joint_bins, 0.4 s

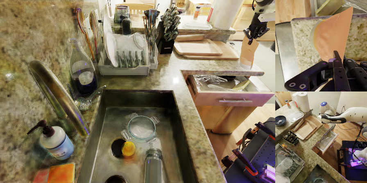R joints -33 23 -5 -95 -7 116 5, 503 -427 172, -11 -11 -99, 65 75 -15, 4. Camera 267 618 494, 58 -44 -68, -59 -81 2

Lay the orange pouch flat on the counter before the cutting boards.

149 142 127 136 103 122 161 0
